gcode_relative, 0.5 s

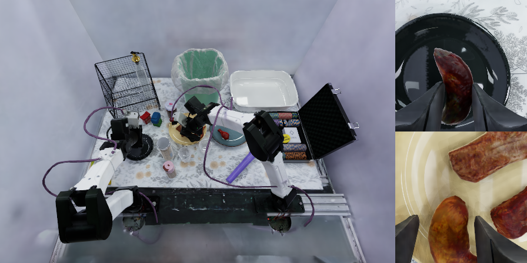R 325 69 37, 4 51 -86, 99 -11 -2, 48. L 281 321 83, 68 1 -73, -2 -100 -2, 22. Camera -119 25 848, 50 1 -87, 0 -100 -2

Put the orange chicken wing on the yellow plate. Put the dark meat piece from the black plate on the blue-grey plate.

T1 G91 G1 X6.5 Y8.2 Z39.3 A4.9 B-2.9 C-9.2 S48.8
T2 G91 G1 X0.0 Y0.0 Z0.0 A0.0 B0.0 C0.0 S17.8
